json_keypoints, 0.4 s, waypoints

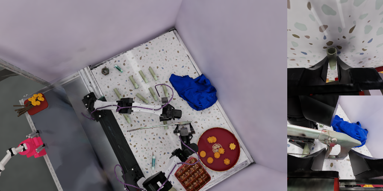R 456 -137 134, 49 85 -21, 85 -42 31, 73. L 378 -46 22, 3 0 -100, 91 -41 3, 25. Camera 219 -13 1434, 9 13 -99, 84 -54 0
{"right": {"points": [397.4, -238.8, 159.1, 416.9, -117.8, 119.9, 496.0, -156.9, 148.2]}, "left": {"points": [373.9, -46.0, 142.0, 398.6, -55.7, 22.8, 357.4, -37.1, 21.4]}}

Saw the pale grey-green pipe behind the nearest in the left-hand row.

{"right": {"points": [401.5, -237.8, 190.3, 439.6, -125.1, 160.7, 482.0, -146.2, 178.1]}, "left": {"points": [374.8, -39.5, 159.7, 388.6, -44.1, 40.1, 370.4, -35.9, 39.4]}}
